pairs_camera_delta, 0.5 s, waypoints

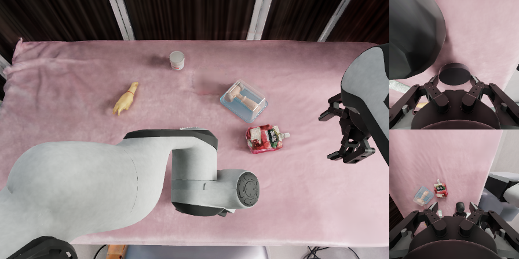R 302 18 629, -24 38 89, 4 92 -38, 85. L -34 177 846, -44 17 88, -39 85 -36, 85. Camera 862, -2 -39 -92

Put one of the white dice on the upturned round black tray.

R: position x=+0 y=+0 z=+0 rotation rx=-0.1 ry=+0.1 rz=+0.0 grip=+1 | L: position x=-14 y=-19 z=-38 rotation rx=+0.6 ry=+0.0 rz=-3.1 grip=+1
